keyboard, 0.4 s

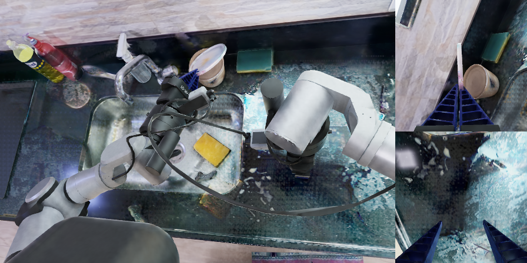R 44 755 189, -4 100 0, 15 0 99, 75. L -201 694 413, 38 30 88, 36 82 -44, 6. Camera 1005, -26 91 32, 96 27 0

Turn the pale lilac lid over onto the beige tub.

R> x1 L> a6 f37 w21 i18 q2 j20 x6
